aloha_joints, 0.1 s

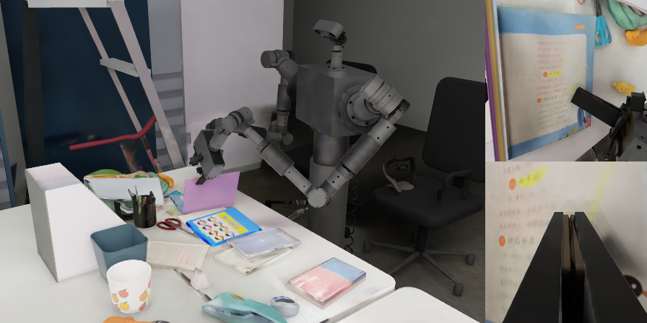R joints 100 -113 -79 -103 29 79 11, 430 -149 34, 39 51 -76, 5 -84 -54, 0. L joints 42 107 -73 -91 -37 84 -65, 502 8 180, 21 -62 -75, 6 -76 65, 78. Camera 934 1675 846, -32 -88 -34, -94 34 0
[0.734, 1.861, -1.282, -1.595, -0.650, 1.466, -1.129, 1.00, 1.745, -1.973, -1.387, -1.793, 0.512, 1.370, 0.184, 0.00]

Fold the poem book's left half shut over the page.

[0.704, 1.875, -1.276, -1.575, -0.643, 1.464, -1.146, 1.00, 1.748, -1.972, -1.391, -1.792, 0.500, 1.377, 0.190, 0.00]
